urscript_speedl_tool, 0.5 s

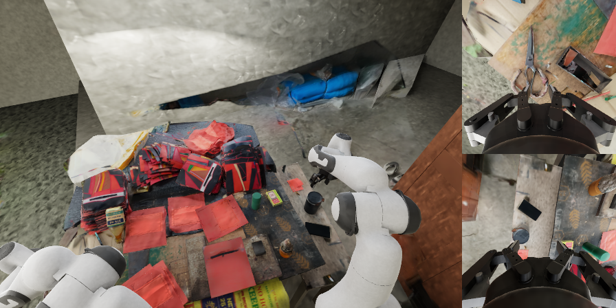R 475 984 804, -8 100 -3, -93 -9 -35, 85. L -754 1101 348, 2 100 0, 86 -2 -51, 42. Camera 1194, 0 69 73, 100 0 0

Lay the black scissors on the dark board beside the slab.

speedl(in_tool([0.000, 0.000, 0.000, 0.00, 0.00, 0.00]), a=5) # right
rq_move(0) # right
speedl(in_tool([-0.006, -0.006, 0.039, 0.00, -0.01, 0.00]), a=5) # left
rq_move(130) # left
